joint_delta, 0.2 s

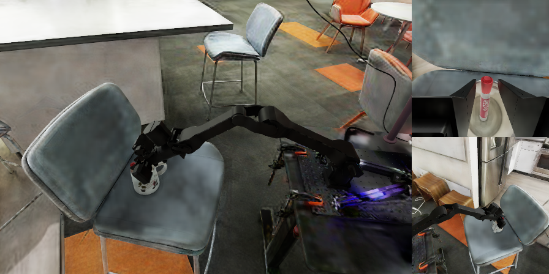R joints 1 159 118 4 0 -1, 683 10 113, 80 1 -60, 2 -100 2, 33. Camera 388 533 762, 7 -74 -67, -99 -14 5

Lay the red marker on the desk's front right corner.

R500513520493500500499
